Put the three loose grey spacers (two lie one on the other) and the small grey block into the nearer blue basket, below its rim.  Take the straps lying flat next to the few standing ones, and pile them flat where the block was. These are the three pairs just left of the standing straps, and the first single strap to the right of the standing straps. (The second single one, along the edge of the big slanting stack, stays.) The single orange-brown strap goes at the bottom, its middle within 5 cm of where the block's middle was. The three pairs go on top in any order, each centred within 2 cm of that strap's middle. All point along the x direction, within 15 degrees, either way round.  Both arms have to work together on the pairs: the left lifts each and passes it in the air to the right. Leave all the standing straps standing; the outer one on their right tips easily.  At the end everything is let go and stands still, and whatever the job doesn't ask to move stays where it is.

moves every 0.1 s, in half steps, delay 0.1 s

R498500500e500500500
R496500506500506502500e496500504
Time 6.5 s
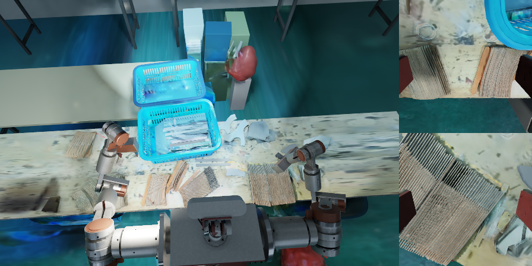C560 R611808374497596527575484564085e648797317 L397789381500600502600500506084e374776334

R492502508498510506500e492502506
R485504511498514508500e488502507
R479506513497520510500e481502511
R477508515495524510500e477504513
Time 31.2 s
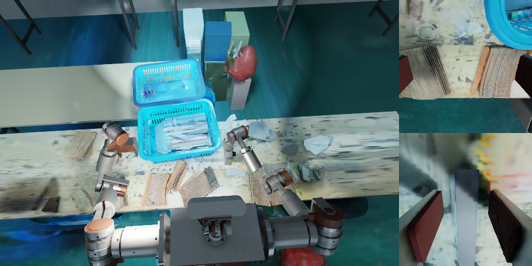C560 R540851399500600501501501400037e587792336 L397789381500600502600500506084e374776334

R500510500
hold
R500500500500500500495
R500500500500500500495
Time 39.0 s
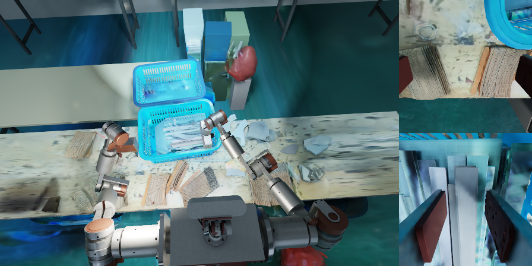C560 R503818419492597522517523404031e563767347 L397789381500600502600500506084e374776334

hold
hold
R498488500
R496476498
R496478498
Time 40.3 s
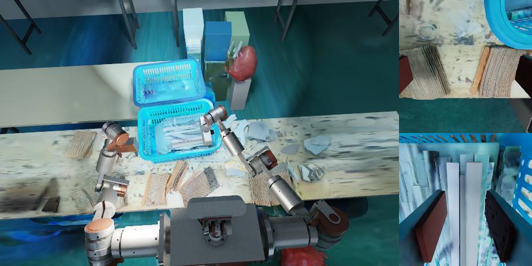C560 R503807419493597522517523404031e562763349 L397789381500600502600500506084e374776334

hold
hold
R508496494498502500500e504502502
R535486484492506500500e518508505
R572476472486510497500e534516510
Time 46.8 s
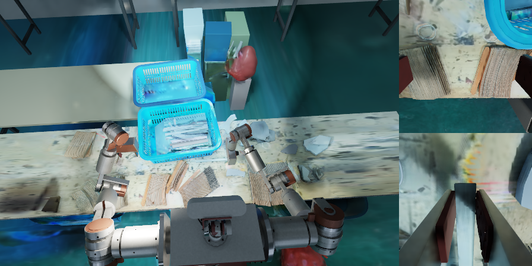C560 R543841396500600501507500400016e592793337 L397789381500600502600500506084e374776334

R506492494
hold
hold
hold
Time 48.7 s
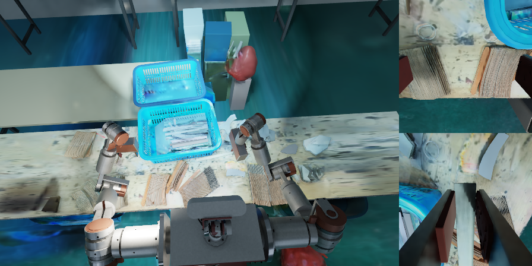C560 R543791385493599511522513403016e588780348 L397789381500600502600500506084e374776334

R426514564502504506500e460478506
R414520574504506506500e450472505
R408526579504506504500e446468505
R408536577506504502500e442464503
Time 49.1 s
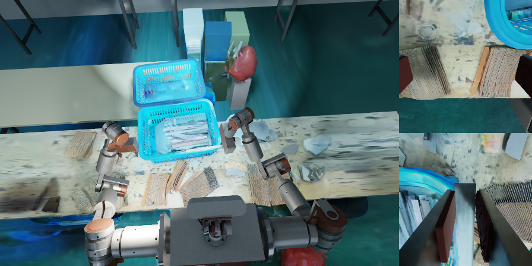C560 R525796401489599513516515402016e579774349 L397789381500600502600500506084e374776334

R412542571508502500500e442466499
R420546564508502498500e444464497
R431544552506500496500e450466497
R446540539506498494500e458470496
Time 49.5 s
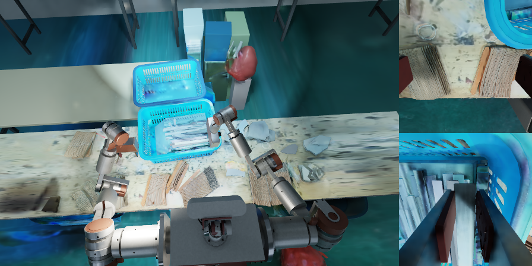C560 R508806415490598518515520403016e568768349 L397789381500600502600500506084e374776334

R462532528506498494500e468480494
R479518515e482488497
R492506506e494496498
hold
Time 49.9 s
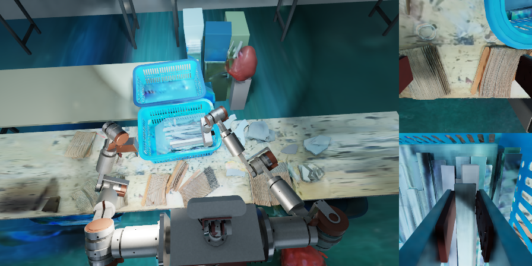C560 R503810419493598521517522404016e563764349 L397789381500600502600500506084e374776334

hold
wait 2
R500508500
R502516498
R500520498
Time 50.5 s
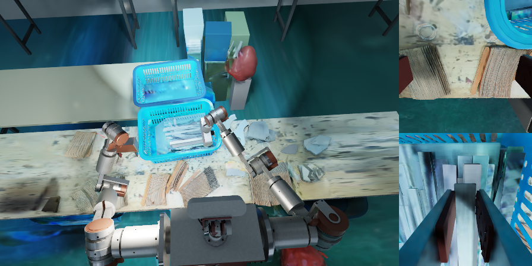C560 R503812419493597521517522404016e563764348 L397789381500600502600500506084e374776334

R500520498
R500518500
R500518500
R500518500
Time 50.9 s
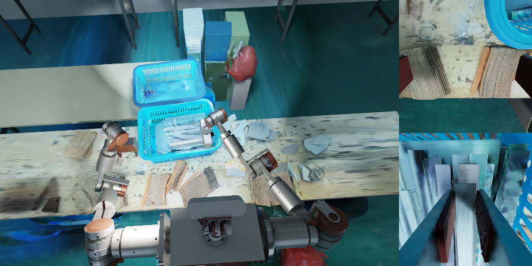C560 R503815419492597521517522404016e563766347 L397789381500600502600500506084e374776334

R500518500
R500510500500500500521
R500502500500500500521
R500500500500500500508
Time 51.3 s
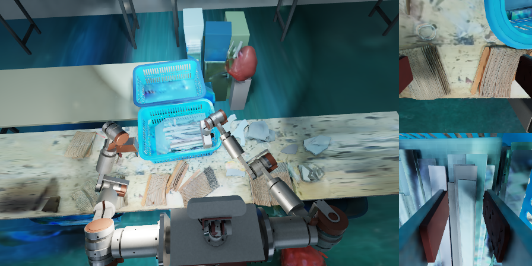C560 R503817419492597521517522404036e563767347 L397789381500600502600500506084e374776334

hold
hold
hold
R498488500
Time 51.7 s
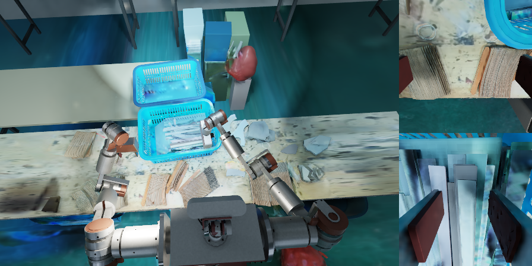C560 R503817419492597521517522404036e563767347 L397789381500600502600500506084e374776334

R496476500
R494478498
R496478498
R498476498
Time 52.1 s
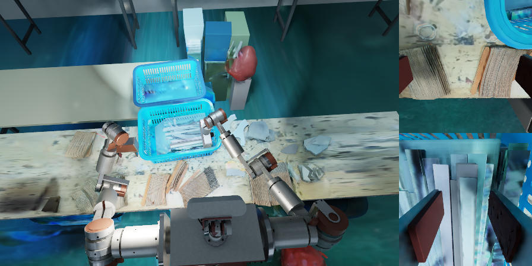C560 R503814419493598521517522404036e562765348 L397789381500600502600500506084e374776334

R498474500502500500515
R498474500500500500515
R500474500500502500516
R500474500500502500511
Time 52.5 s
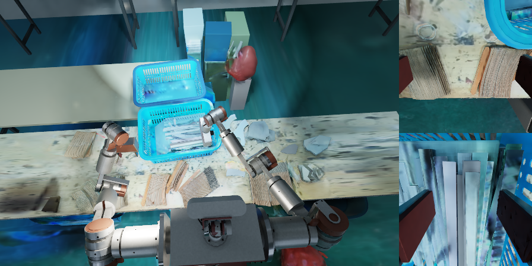C560 R503809419493597522517523404055e562763348 L397789381500600502600500506084e374776334

R500486500
R500496500
hold
hold
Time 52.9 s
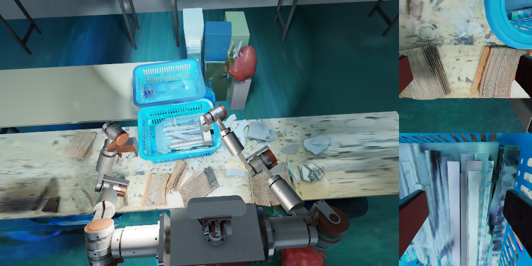C560 R503806419493597522517523404062e562762349 L397789381500600502600500506084e374776334

R502496496e502504500
R513490483498502500500e508512498
R528482465496504500500e516522497
R543476452492506500500e522532493
R555474439492508500500e526536491
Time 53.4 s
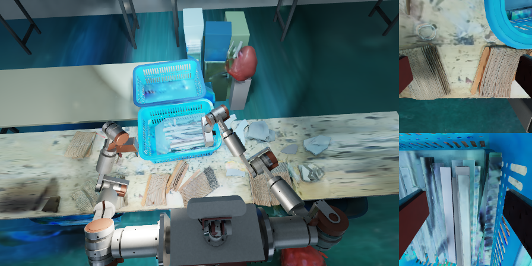C560 R508802412494598519514520403062e565766348 L397789381500600502600500506084e374776334

R566472427492510500500e531542488
R574476420492510498500e533544486
R574480418492510496500e531540486
R572484422492508496500e529536486
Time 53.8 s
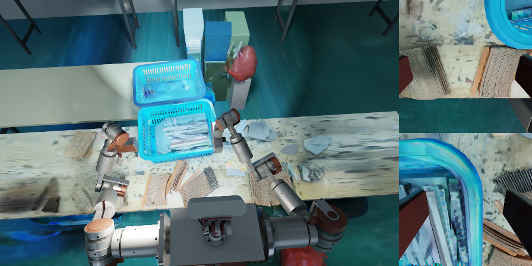C560 R522796396497599514507514401062e571774346 L397789381500600502600500506084e374776334

R566488429494508496500e525532485
R551494445496508496500e521526489
R530498466e512516493
R513500487e506506496
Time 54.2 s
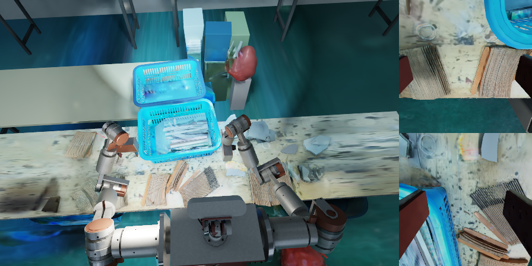C560 R533794384500599511503511401062e575779344 L397789381500600502600500506084e374776334

hold
hold
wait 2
R508528502498502500500e513516491
R532596502494508502500e542556466
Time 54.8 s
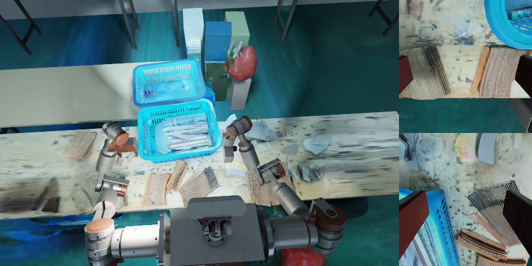C560 R534796384500599511502511401062e579784340 L397789381500600502600500506084e374776334

R560670493488514501500e578594432
R582708472486518499500e595608407
R583694454486516499500e591594401
R560632457490510499500e564558427
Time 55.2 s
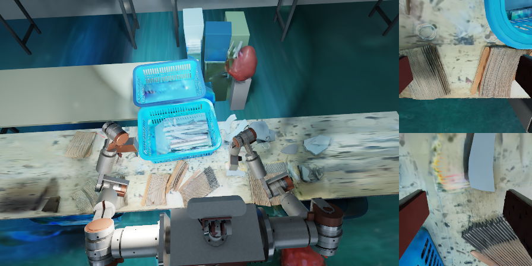C560 R548835379500600502491502400062e591798329 L397789381500600502600500506084e374776334

R527554479e528524469
R506510496
hold
hold
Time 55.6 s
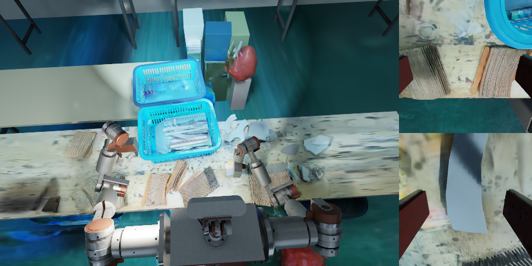C560 R552842376500600500489500401062e597804321 L397789381500600502600500506084e374776334

hold
R504512500
R510522499
R508516498
R506516500
R504520500
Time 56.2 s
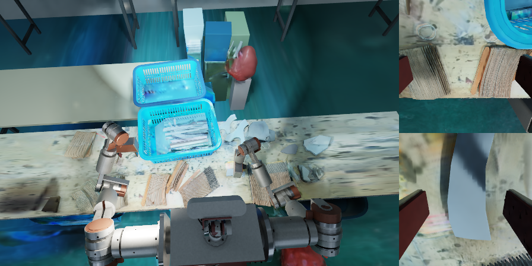C560 R553845377500600501489501401062e599805320 L397789381500600502600500506084e374776334

R504514500
R502514500
R502516500
R502514500
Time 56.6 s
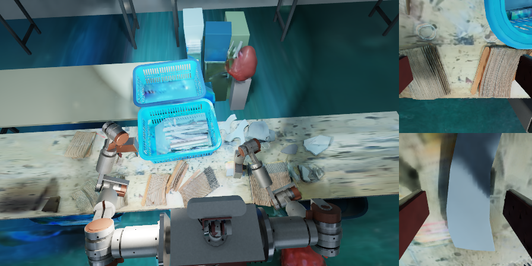C560 R553848377500600501489501401062e599806319 L397789381500600502600500506084e374776334

R502512500
R502514500
R502508500
hold
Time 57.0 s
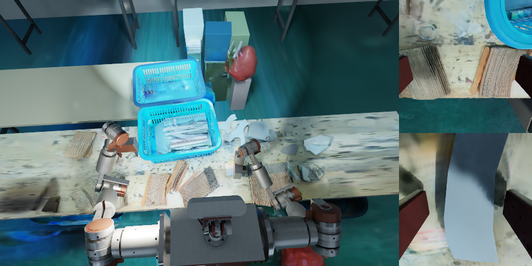C560 R554850377500600500489500401062e600806318 L397789381500600502600500506084e374776334

R500500500500500500460
R500500498500500500460
R500500500500500500460
R500502500500500500461
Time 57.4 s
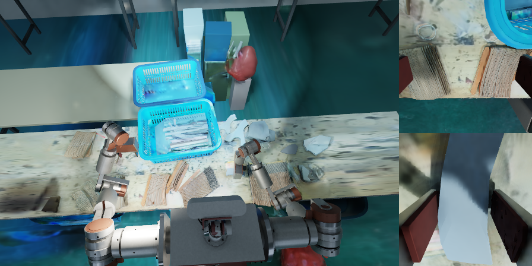C560 R554850377500600500489500401041e600806318 L397789381500600502600500506084e374776334

R500500498500500500461
R500500500500500500461
R498490502
R496476502
R496476502
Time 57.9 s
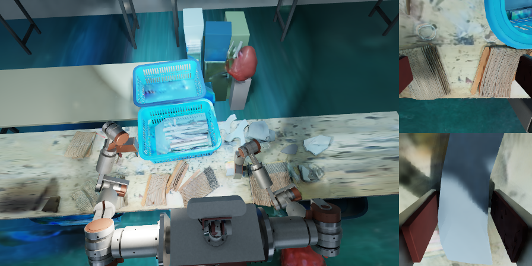C560 R554849376500600500489500401041e600806319 L397789381500600502600500506084e374776334

R496474502
R498472500
R500484500
R500496500
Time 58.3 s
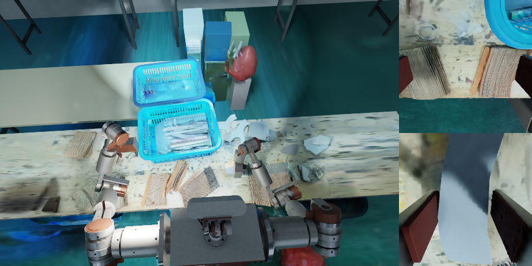C560 R553844377500600500490500401041e599805321 L397789381500600502600500506084e374776334

hold
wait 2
R488474507502498500490e489490515
R459406520506494504490e463466548
R431330524510490507490e434434581
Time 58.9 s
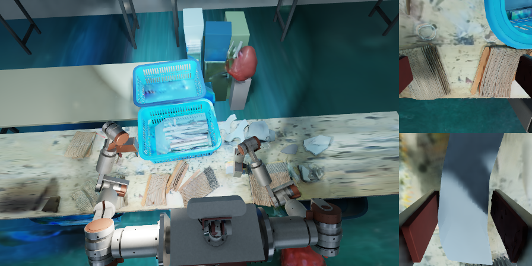C560 R550836378499600502491502400041e594800326 L397789381500600502600500506084e374776334

R421284516514486507490e417408598
R428280498516484505490e415396592
R447316481514486503490e426404570
R469382482510490501490e452434539
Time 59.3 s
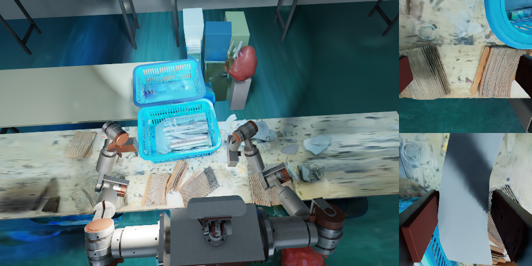C560 R537797379496599510500510400041e582786340 L397789381500600502600500506084e374776334

R486454491e479472515
R496492498
hold
hold
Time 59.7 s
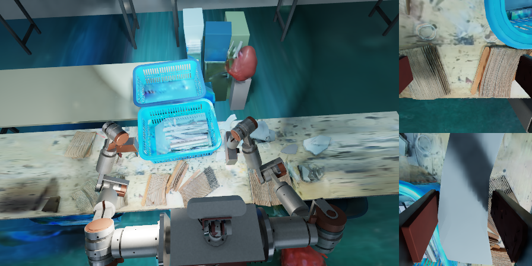C560 R534787377495599513503513401041e576778345 L397789381500600502600500506084e374776334

hold
R494500508e498498502
R475504525500498504490e492492504
R449510547502494506490e484486505
R430516566504492506490e476478507
R416522580506492506490e470470508
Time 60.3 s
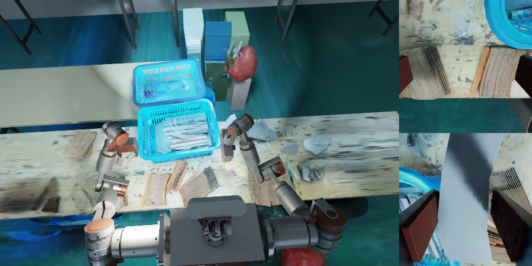C560 R525789386491599513506514401041e573776346 L397789381500600502600500506084e374776334

R409530587506492506490e466466508
R409536587508492504490e464464506
R413542583510492503490e464466506
R424546576510492503490e468466504
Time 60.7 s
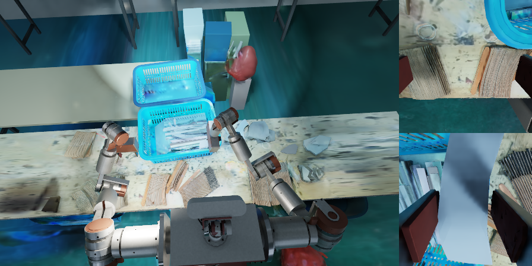C560 R506797405486597518511519402041e566769347 L397789381500600502600500506084e374776334

R436546565510492501490e470470502
R449542551508492498490e474474501
R464532538506494500490e480480501
R481518521e490488499
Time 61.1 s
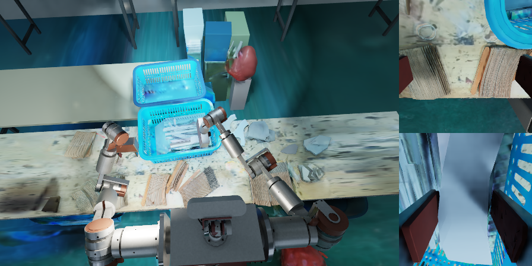C560 R495807417485596523516525404041e561764348 L397789381500600502600500506084e374776334

R494506508e496496500
hold
hold
hold
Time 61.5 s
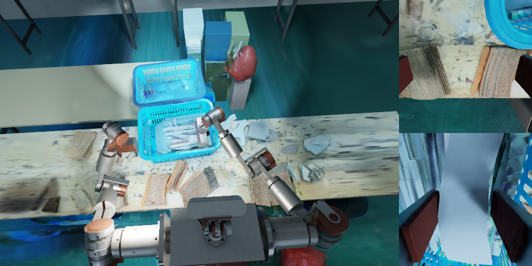C560 R494807417485596523516525405041e560763347 L397789381500600502600500506084e374776334

hold
R500508500
R500516500
R500520500
R502520500
R502518500
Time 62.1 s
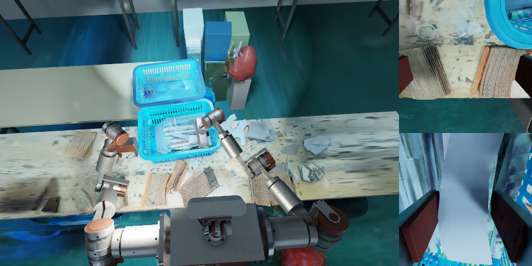C560 R494810418485596523516526405041e561764347 L397789381500600502600500506084e374776334

R500518500
R500518500
R500518498
R500510500500500498517
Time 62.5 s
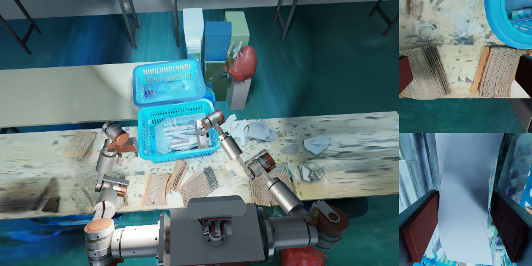C560 R494813418484596523516526405041e561766346 L397789381500600502600500506084e374776334

R500504500500500498517
R500500500500500500512
hold
hold
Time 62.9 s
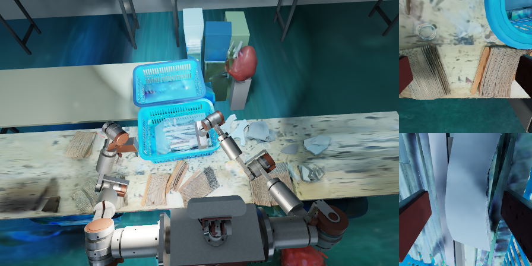C560 R494815417486596523516525405058e561766346 L397789381500600502600500506084e374776334

hold
R498488500
R496476498
R494478498
R496480500
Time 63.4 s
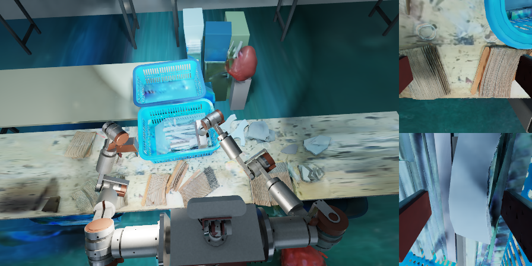C560 R493812417486596523517526405058e560765346 L397789381500600502600500506084e374776334

R498478500
R500476500500500500479
R500478500500500500479
R498486500500500500491
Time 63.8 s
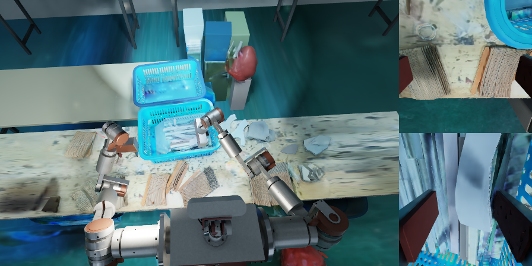C560 R494808418486596523517526405043e560763347 L397789381500600502600500506084e374776334

R498496500
hold
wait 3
R506496492e506508500
R521484477496494500500e516514503
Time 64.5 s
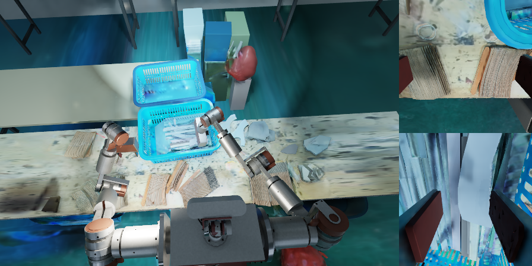C560 R493806417486596524517526405038e560763348 L397789381500600502600500506084e374776334

R541472454490486499500e530522506
R560464435486480497500e542528506
R576462418486476495500e550534507
R589462407488472493500e554538505
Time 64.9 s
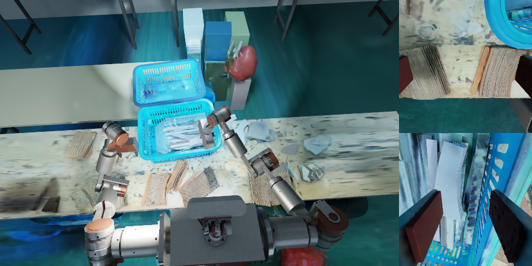C560 R503799406485598515528519406038e566767349 L397789381500600502600500506084e374776334

R595470405488470491500e554536501
R591478413490474491500e548532501
R576486428492480492500e538524498
R548492457496486494500e524514499
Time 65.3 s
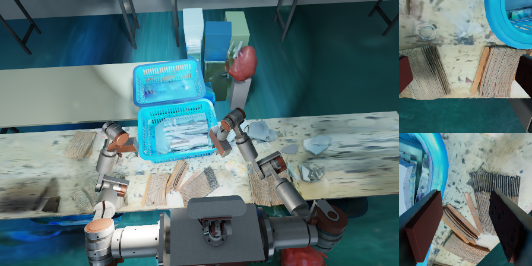C560 R521793387489599504547509412038e576773349 L397789381500600502600500506084e374776334

R519498485498494498500e510506501
R504500496
hold
hold
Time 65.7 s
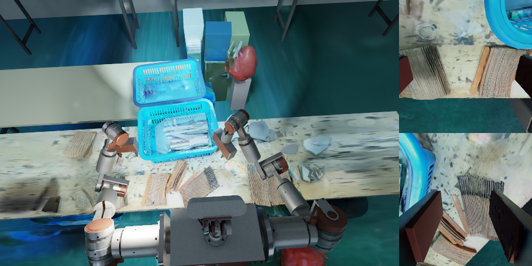C560 R525792383490600503551507414038e579775349 L397789381500600502600500506084e375777333

hold
L522520495498504502500e510514495
L577568478498516504500e539546482
L639616453496530504500e570580462
L674630427496536500500e589592449
L669608417498534496500e585582444
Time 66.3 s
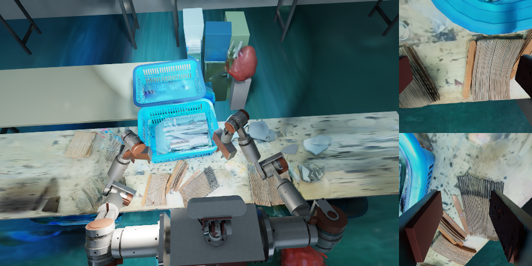C560 R525792383490600503551507414038e579775349 L417806374497600500600503491084e383786329

L618566436498522494500e558552459
L548526472500508496500e525522481
L508506494
hold
